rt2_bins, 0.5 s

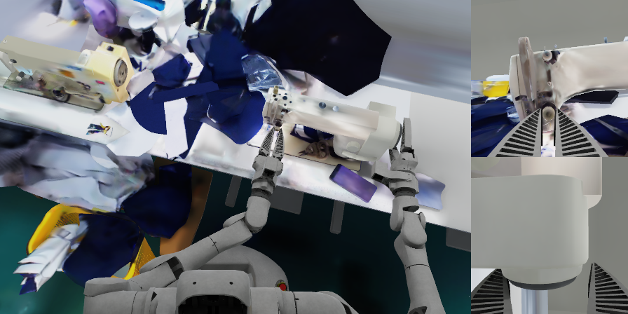R 597 -606 165, 98 -17 -12, 12 -2 99, 120. L 621 -190 120, 97 -25 0, -25 -96 -11, 18. Camera -47 -30 1289, 44 -1 -90, 0 -100 1

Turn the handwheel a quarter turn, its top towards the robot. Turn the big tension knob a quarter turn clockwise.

0 132 127 128 118 94 129 3 128 128 127 198 110 125 230
